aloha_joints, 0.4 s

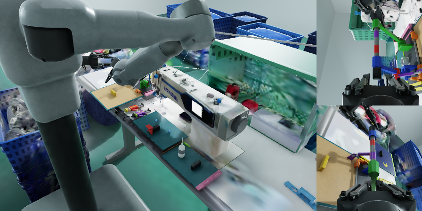R joints 24 68 -103 112 45 -19 36, 419 162 151, 50 71 -50, 71 0 71, 12. L joints -77 45 138 -100 59 -26 -28, 398 326 173, 86 -50 -6, -7 0 -100, 33. Camera -124 -763 711, 50 65 -58, 80 -61 0
[-1.349, 0.787, 2.415, -1.745, 1.033, -0.454, -0.487, 0.37, 0.420, 1.190, -1.803, 1.954, 0.782, -0.326, 0.625, 0.13]

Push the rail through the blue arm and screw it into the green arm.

[-1.216, 0.643, 2.282, -1.911, 0.704, -0.417, -0.105, 0.37, 0.420, 1.190, -1.803, 1.954, 0.782, -0.326, 0.625, 0.05]
